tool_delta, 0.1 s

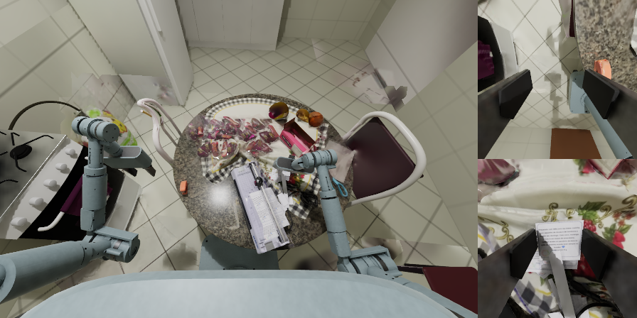R 238 755 371, 3 93 36, 98 5 -21, 61. L -412 640 298, 0 100 2, 100 0 0, 73. Base. Head 0 60. Camera 792, 0 87 50, 100 0 0

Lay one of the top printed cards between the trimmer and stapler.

R503498498500510499497 L500500500500500500498 B500500500 E500499
